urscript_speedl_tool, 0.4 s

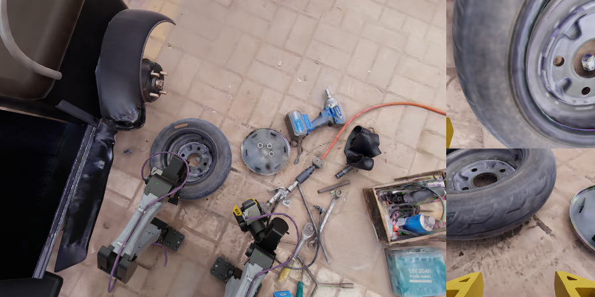R 57 1143 31, -42 48 77, 88 2 47, 42. L -181 1150 112, 5 99 15, 33 -16 93, 91. Camera 1295, -1 98 21, 100 1 0

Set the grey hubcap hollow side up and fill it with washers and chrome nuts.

speedl(in_tool([0.000, 0.000, 0.000, 0.00, 0.00, 0.00]), a=5) # right
rq_move(138) # right
speedl(in_tool([0.033, -0.041, 0.073, 0.02, 0.00, -0.01]), a=5) # left
rq_move(1) # left
